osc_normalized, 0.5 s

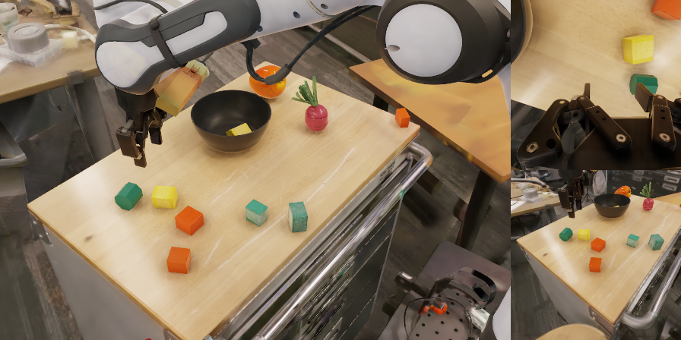R 680 100 80, 2 -1 -100, -39 92 -2, 65. Camera 56 544 686, 48 -58 -66, -77 -64 0

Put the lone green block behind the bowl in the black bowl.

[-0.015, 0.175, 0.008, 0.004, 0.019, -0.060, -0.47]
